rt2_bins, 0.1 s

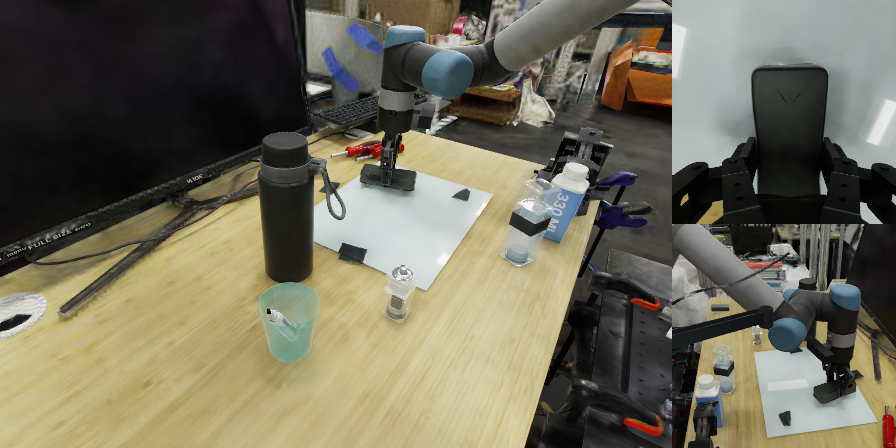R 654 -183 40, 0 0 -100, -30 95 0, 45. Camera 303 581 450, 45 -70 -56, -83 -56 4

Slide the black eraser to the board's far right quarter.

0 128 128 128 128 128 128 181
